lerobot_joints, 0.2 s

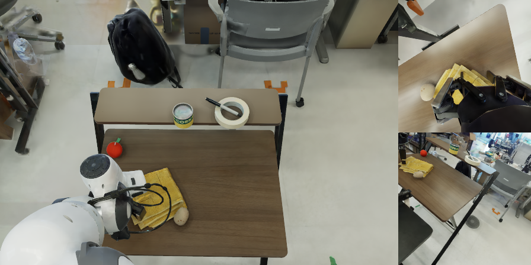R joints 41 47 -15 -110 19 154 37, 544 249 26, 0 -2 -100, 41 91 -2, 71. Camera 245 2 1034, 51 3 -86, 5 -100 -1
{"j1.pos": 40.6, "j2.pos": 47.1, "j3.pos": -14.8, "j4.pos": -110.2, "j5.pos": 19.4, "j6.pos": 154.3, "j7.pos": 36.7, "grip.pos": 78}

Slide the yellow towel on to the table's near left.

{"j1.pos": 41.8, "j2.pos": 41.3, "j3.pos": -15.9, "j4.pos": -113.8, "j5.pos": 19.5, "j6.pos": 152.7, "j7.pos": 37.1, "grip.pos": 77}
